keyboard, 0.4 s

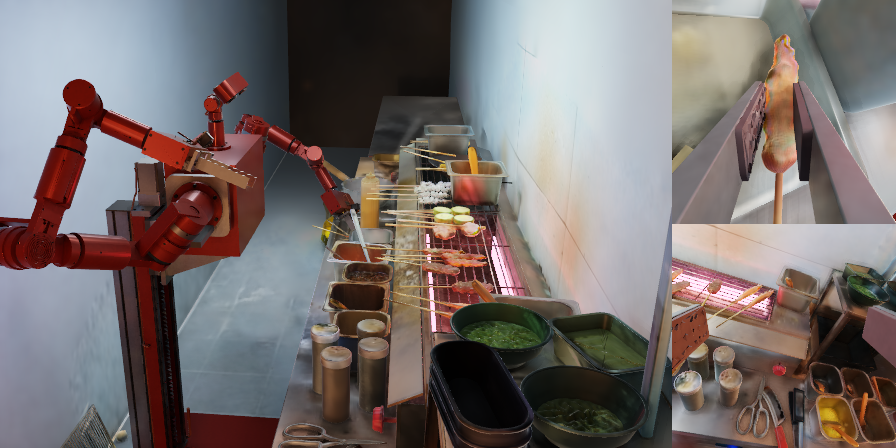R -164 373 1252, 92 38 -11, -1 -27 -96, 94. L 79 857 2226, 49 69 -53, -39 -37 -84, 15. Camera 904, 0 34 94, 100 0 0

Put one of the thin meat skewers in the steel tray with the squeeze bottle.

L> d1 f5 x5
